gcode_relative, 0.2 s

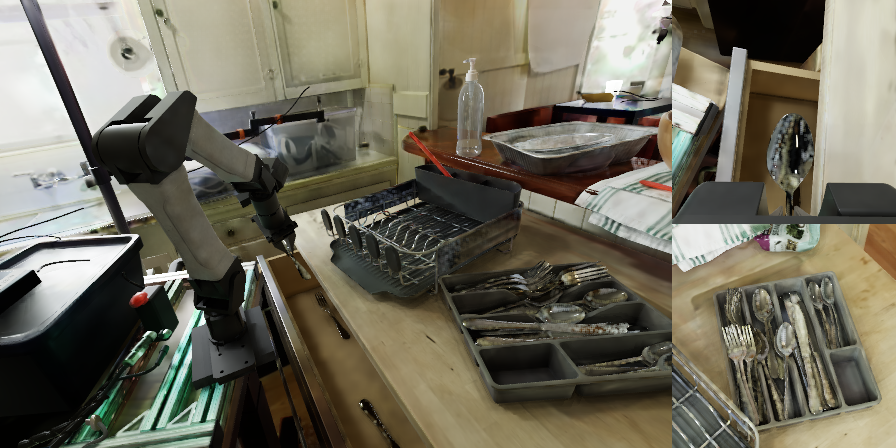R 177 203 30, 17 45 -88, 97 9 23, 8. Camera 51 -532 444, 30 85 -43, 92 -38 -11

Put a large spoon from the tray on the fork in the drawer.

G91 G1 X0.6 Y-1.4 Z-33.5 A-0.4 B-2.3 C-0.1 S0.0
